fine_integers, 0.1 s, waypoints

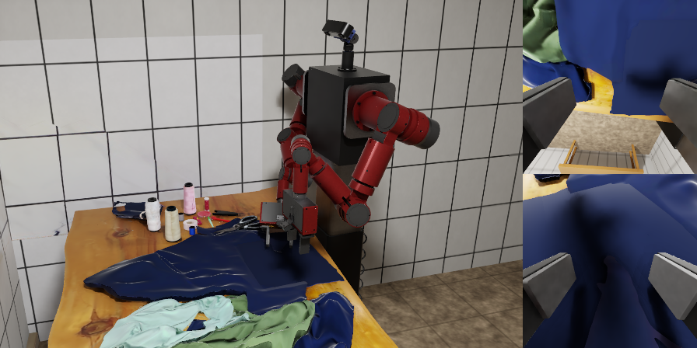R 340 197 35, 33 67 -67, 90 -44 0, 72. L 379 438 162, 1 0 -100, 1 -100 0, 78. Camera 945 1678 875, -32 -88 -34, -94 34 0
33994,19732,3529,-21447,-13360,-9575,7197,37903,43765,16231,31388,170,192,7760

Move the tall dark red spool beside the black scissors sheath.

34157,18970,5943,-21463,-13362,-9557,7132,37902,43766,16231,31388,170,192,7757
